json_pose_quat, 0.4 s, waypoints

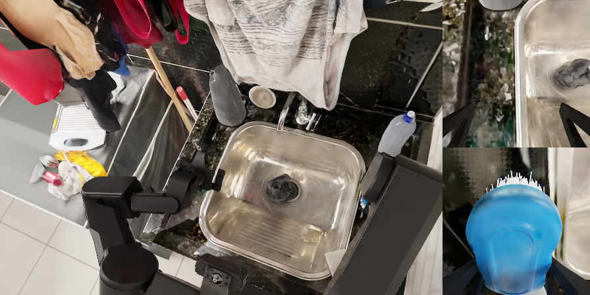R 495 -277 27, 15 -4 -99, 23 97 -1, 62. L 375 228 66, 59 -1 -80, -2 -100 0, 99. Camera 90 -139 1029, 34 33 -88, 37 -91 -19
{"right": {"position": [0.495, -0.277, 0.027], "rotation": [0.076, 0.114, 0.991, -0.012], "gripper": 0.062}, "left": {"position": [0.375, 0.228, 0.066], "rotation": [0.005, 0.950, -0.009, 0.312], "gripper": 0.099}}

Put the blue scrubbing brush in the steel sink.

{"right": {"position": [0.487, -0.197, 0.064], "rotation": [0.078, 0.085, 0.993, -0.007], "gripper": 0.022}}
